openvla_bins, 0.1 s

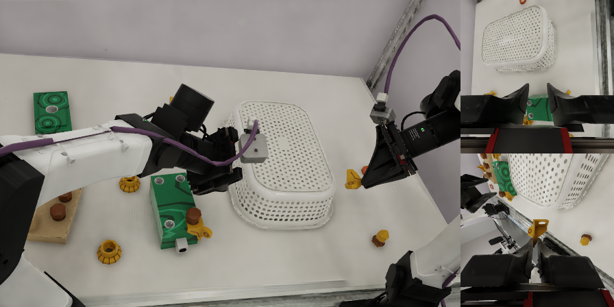R 268 50 810, -82 42 39, 55 40 73, 12. L -12 42 777, 64 25 73, 11 91 -40, 43. Camera 731, 19 -68 -71

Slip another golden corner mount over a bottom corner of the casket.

112 122 128 132 115 145 0 131 125 127 145 151 135 105
